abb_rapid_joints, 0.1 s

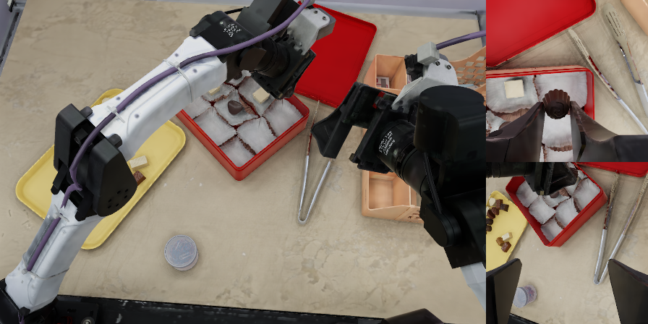R joints 18 57 60 -35 -5 28, 282 -177 263, 76 34 -56, 8 -90 -43, 87. L joints -40 142 140 -49 9 3, 446 -98 124, 36 -51 -78, -73 -67 10, 27. Camera -3 -43 808, 38 2 -92, 7 -100 1
T_ROB_R: MoveAbsJ [18.1,57.3,59.8,-35.3,-4.9,28.3], vmax, fine, tool0;
T_ROB_R: g_MoveTo 86.6;
T_ROB_L: MoveAbsJ [-40.3,142.4,140.0,-48.9,8.8,2.6], vmax, fine, tool0;
T_ROB_L: g_MoveTo 26.9;

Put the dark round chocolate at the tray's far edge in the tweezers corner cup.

T_ROB_L: MoveAbsJ [-41.0,146.7,145.4,-52.5,8.0,1.0], vmax, fine, tool0;
T_ROB_L: g_MoveTo 3.8;
